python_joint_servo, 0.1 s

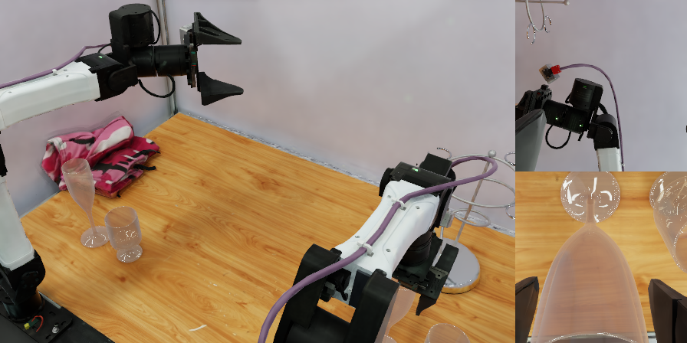R joints -1 91 84 -67 3 -1, 307 -318 165, 26 -5 -97, -2 -100 4, 72. L joints -12 91 87 2 38 -89, 426 86 422, 66 -76 -1, 2 0 100, 92. Camera -237 -397 820, 66 43 -62, 55 -84 0
right.servo_j([-0.019, 1.584, 1.468, -1.177, 0.048, -0.011])
right.gripper.move(0.072)
left.servo_j([-0.208, 1.580, 1.524, 0.041, 0.660, -1.552])
left.gripper.move(0.092)

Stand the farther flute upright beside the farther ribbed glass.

right.servo_j([-0.005, 1.584, 1.482, -1.204, 0.053, 0.012])
right.gripper.move(0.080)
left.gripper.move(0.093)
